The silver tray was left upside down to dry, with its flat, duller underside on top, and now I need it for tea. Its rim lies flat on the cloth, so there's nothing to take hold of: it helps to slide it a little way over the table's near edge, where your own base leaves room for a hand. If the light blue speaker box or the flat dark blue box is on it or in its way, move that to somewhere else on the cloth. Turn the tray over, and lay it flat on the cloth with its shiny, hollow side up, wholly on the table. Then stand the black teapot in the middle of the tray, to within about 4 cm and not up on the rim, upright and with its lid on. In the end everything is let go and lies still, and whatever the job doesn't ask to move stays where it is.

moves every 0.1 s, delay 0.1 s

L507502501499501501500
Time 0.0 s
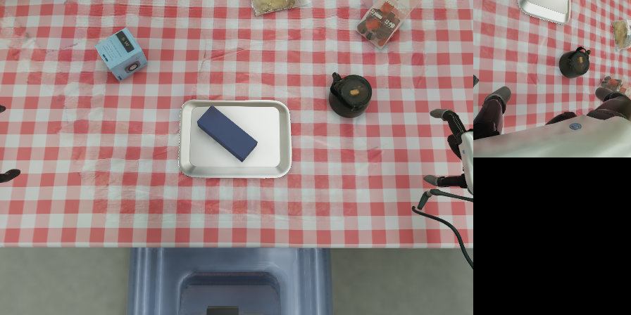C577 R588666292457582538498457590099e616594217 L403668296546577543494454589101e380597220

L514504502499503503500
L526506504498505504500
L534508505497506505500
L535508505497506503500
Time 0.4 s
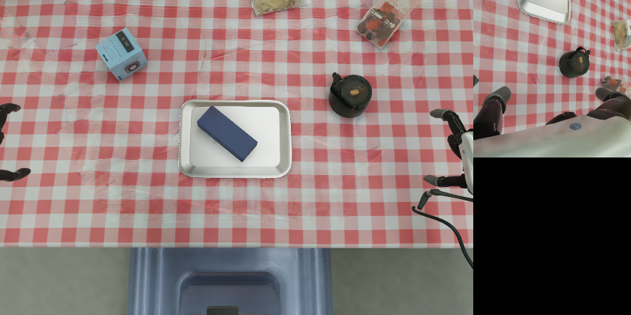C577 R588666292457582538498457590099e616594217 L411670297542582539503456590101e381598223

L534509505497506504500
L535509505497506505500
L538508505497506504500
L527506504498504502500
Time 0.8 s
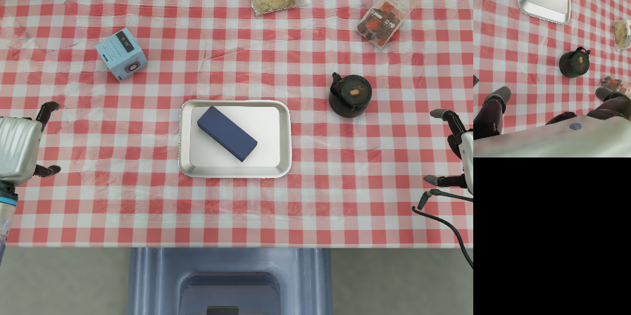C577 R588666292457582538498457590099e616594217 L423674299538586533513460591101e382601227

L528506504498505502500
L531508505497506505500
L539508506497507505500
L528505504498504503500
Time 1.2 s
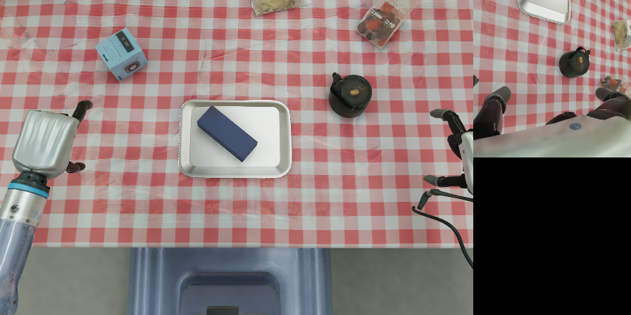C577 R588666292457582538498457590099e616594217 L436677301533591526524465591101e385605234

L528505503498504502500
L531508505497505504500
L539508506497507504500
L528505503498505503500
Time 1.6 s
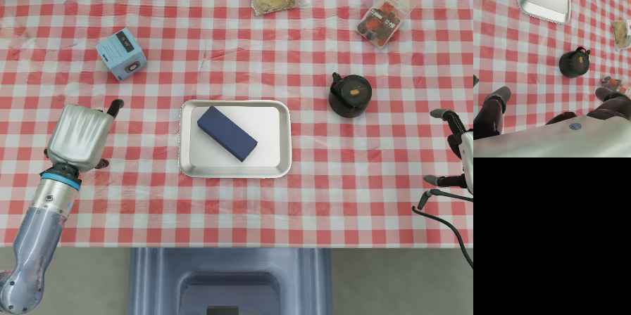C577 R588666292457582538498457590099e616594217 L446680303529593521531470590101e389609239

L528506503497504503500
L532508505497505505500
L540507505497507504500
L528506503498505503500
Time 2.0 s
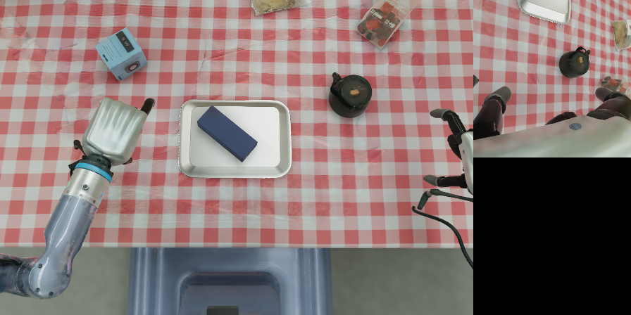C577 R588666292457582538498457590099e616594217 L460683305523596515541477588101e396613248

L527506503498505503500
L531508505497505505500
L538508506497506505500
L527505503498505503500
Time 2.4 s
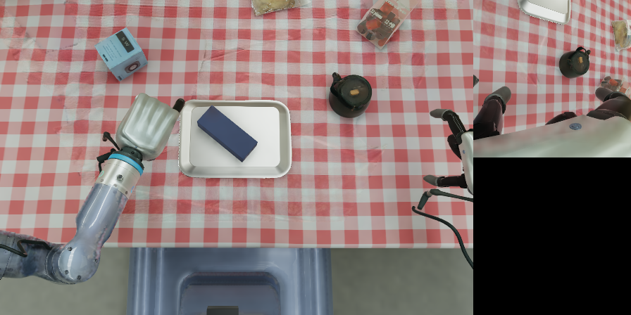C577 R588666292457582538498457590099e616594217 L471686307516598510548483586101e405616256

L527506503498505504500
L530508505497505506500
L539508505497507505500
L527506503498505503500
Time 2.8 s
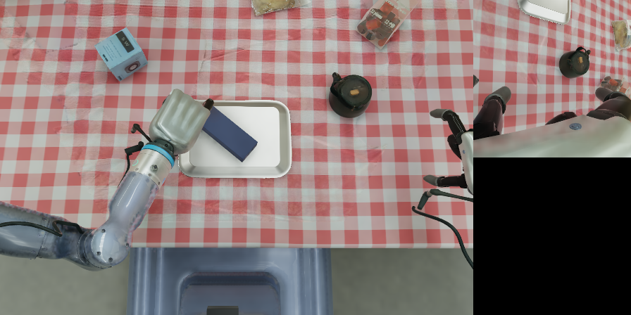C577 R588666292457582538498457590099e616594217 L483689309509599506556490582101e415616263

L523505503498504503500
L521506504498503504500
L523504503499504503500
L518504502499503503500
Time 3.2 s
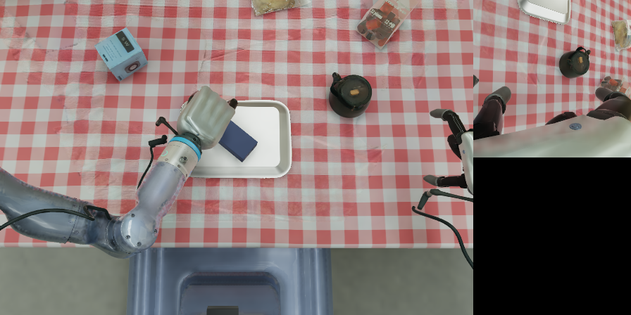C577 R588666292457582538498457590099e616594217 L491691310505600503560494580101e422616267

L514503502499502502500
L512502501499502502500
L507502500
L506501500
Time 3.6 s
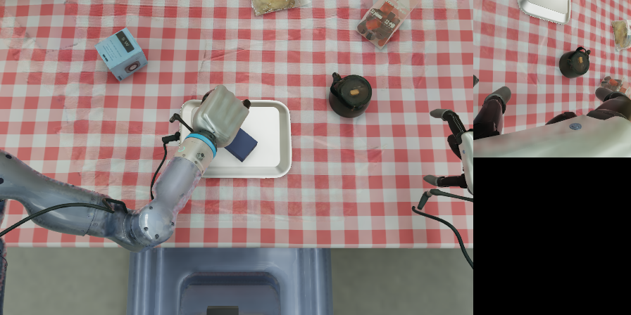C577 R588666292457582538498457590099e616594217 L496693311502600502563498578101e428615269

L506502501499501501500
L507502501
L507501501500502501500
L507502501
